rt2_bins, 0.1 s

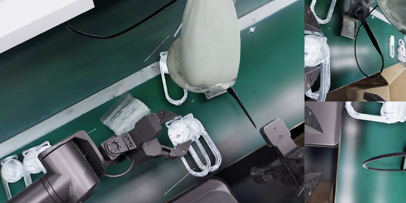R 103 -320 50, 20 -1 -98, 8 -100 2, 81. L 290 -156 81, 0 -78 -63, -100 1 -3, 71. Camera 146 11 1051, 25 -14 -96, -49 -87 0

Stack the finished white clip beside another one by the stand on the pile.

0 128 128 128 128 128 128 62 128 128 128 128 128 128 118
